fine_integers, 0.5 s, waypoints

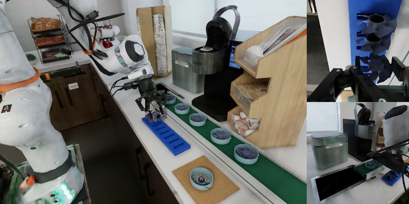R 418 17 59, -1 -46 -89, 100 -4 1, 50. Camera 95 -566 488, 41 77 -48, 85 -52 -10
41782,1745,5918,19995,19112,-4822,5040

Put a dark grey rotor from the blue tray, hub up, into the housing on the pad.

39386,-12158,8028,22974,22373,1500,978
